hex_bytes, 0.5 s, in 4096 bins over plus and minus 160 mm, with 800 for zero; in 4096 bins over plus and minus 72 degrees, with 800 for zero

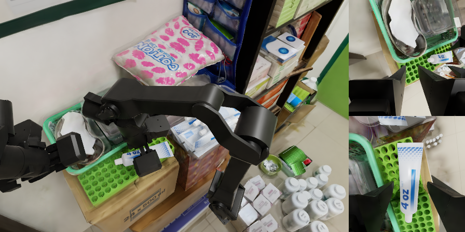R -86 574 320, 10 99 12, 38 7 -92, 59. L -263 496 243, 17 89 43, 92 -30 26, 21. Camera 657, 0 79 61, 100 0 0

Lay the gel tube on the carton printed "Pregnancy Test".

7FA7FE9558008008004F9800800800800800800BE0
